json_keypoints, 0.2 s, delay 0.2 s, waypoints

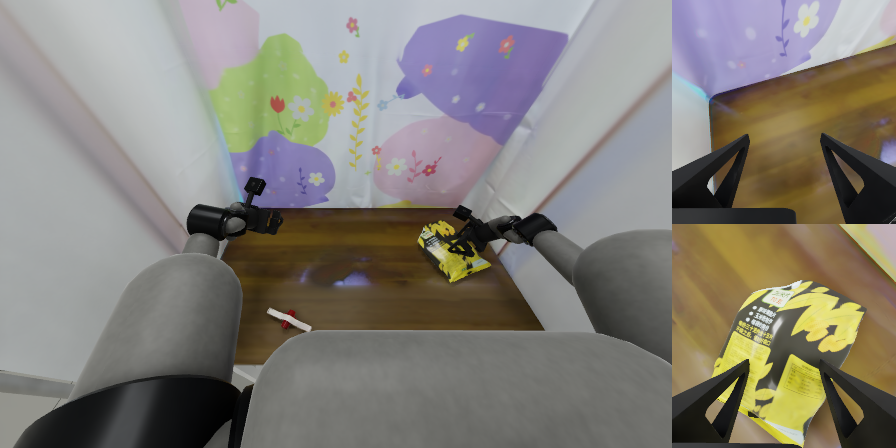R 527 -360 68, 33 38 -86, 76 -65 0, 83. L 533 270 177, 70 -23 -67, -31 -95 0, 88. Base. Camera 67 61 638, 69 -1 -72, 0 -100 1
{"right": {"points": [487.0, -405.9, 171.4, 487.4, -326.8, 67.4, 565.8, -394.2, 67.8]}, "left": {"points": [448.4, 297.5, 257.9, 516.0, 218.1, 177.5, 549.7, 321.1, 177.1]}, "base": [0.0, 0.0, 0.000]}

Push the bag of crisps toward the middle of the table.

{"right": {"points": [489.4, -405.7, 169.7, 491.0, -326.8, 65.7, 568.4, -394.3, 66.4]}, "left": {"points": [447.7, 298.8, 256.9, 515.4, 218.7, 177.3, 549.7, 321.5, 176.7]}}
